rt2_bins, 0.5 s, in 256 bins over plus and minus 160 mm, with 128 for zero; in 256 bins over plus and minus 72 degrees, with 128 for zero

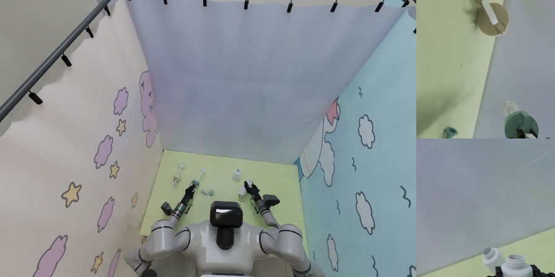R 357 -174 127, 90 31 -31, 12 -85 -52, 42. L 333 171 119, 90 -41 -15, 24 19 95, 7. Camera -91 44 1321, 55 3 -84, 4 -100 -2

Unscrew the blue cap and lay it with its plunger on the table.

0 95 44 128 90 95 108 139 175 137 117 187 110 116 255
